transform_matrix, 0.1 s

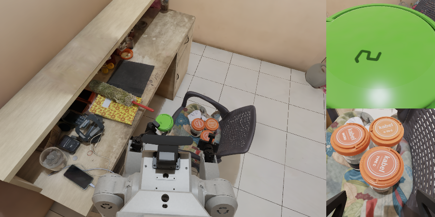R 429 -299 -113, 73 -18 -66, -25 -97 -1, 89. L 425 31 81, 67 -63 -39, -68 -73 1, 84. Camera -124 9 1206, 53 1 -85, 4 -100 1
right matrix: 0.634 -0.246 0.733 0.429 -0.168 -0.969 -0.179 -0.299 0.755 -0.010 -0.656 -0.113; gripper: 0.089
left matrix: 0.293 -0.682 0.670 0.425 -0.264 -0.732 -0.628 0.031 0.919 0.007 -0.395 0.081; gripper: 0.084

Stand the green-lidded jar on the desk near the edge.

right matrix: 0.643 -0.247 0.725 0.429 -0.161 -0.969 -0.187 -0.301 0.749 0.003 -0.662 -0.120
left matrix: 0.291 -0.673 0.679 0.410 -0.257 -0.739 -0.623 0.056 0.922 0.007 -0.388 0.087; gripper: 0.076
